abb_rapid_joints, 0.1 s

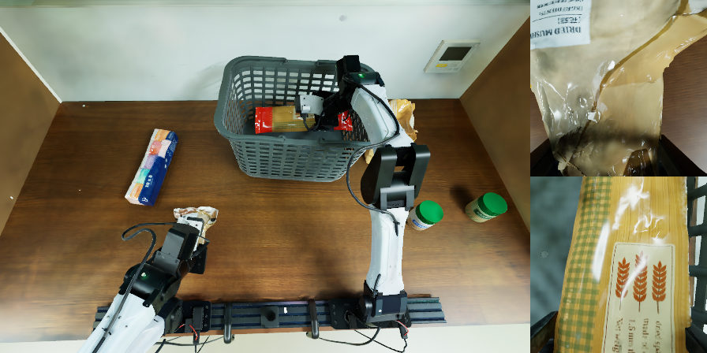R joints 4 138 132 -62 -25 -88, 555 -143 137, 32 45 -84, 92 6 38, 74. L joints -23 36 15 -40 -9 -12, 169 210 53, 50 -5 -86, -11 -99 0, 54. Camera -18 27 802, 48 -2 -88, -2 -100 2
T_ROB_R: MoveAbsJ [4.2,138.2,132.4,-62.1,-24.8,-88.0], vmax, fine, tool0;
T_ROB_R: g_MoveTo 73.7;
T_ROB_L: MoveAbsJ [-23.2,35.6,15.2,-40.5,-8.9,-12.4], vmax, fine, tool0;
T_ROB_L: g_MoveTo 54.0;

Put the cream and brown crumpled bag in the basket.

T_ROB_R: MoveAbsJ [4.0,142.7,130.1,-60.1,-33.0,-89.1], vmax, fine, tool0;
T_ROB_R: g_MoveTo 55.2;
T_ROB_L: MoveAbsJ [-23.6,35.8,17.1,-40.9,-9.4,-13.0], vmax, fine, tool0;
T_ROB_L: g_MoveTo 43.3;
